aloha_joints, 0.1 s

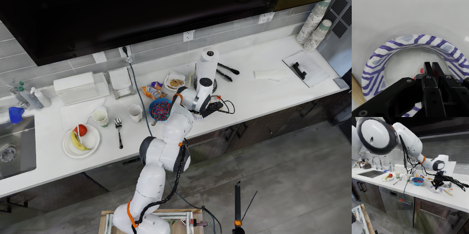R joints -21 42 -6 -78 5 122 -59, 667 -319 55, 1 -2 -100, -51 86 -3, 6. Camera -52 -147 1360, 47 -1 -88, -1 -100 0
[-0.369, 0.728, -0.100, -1.369, 0.079, 2.131, -1.034, 0.07]

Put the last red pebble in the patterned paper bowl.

[-0.385, 0.806, -0.088, -1.250, 0.091, 2.104, -1.058, 0.00]
